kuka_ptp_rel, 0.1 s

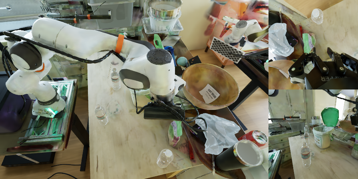R joints -24 26 1 -76 2 115 -100, 689 -298 267, 20 -7 -98, -95 24 -21, 46. Camera 528 -599 880, 4 60 -80, 100 -7 0

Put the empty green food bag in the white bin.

PTP_REL {A1 0.09, A2 2.32, A3 -0.02, A4 3.49, A5 -0.21, A6 -1.35, A7 0.20}
GRIP(46.5)
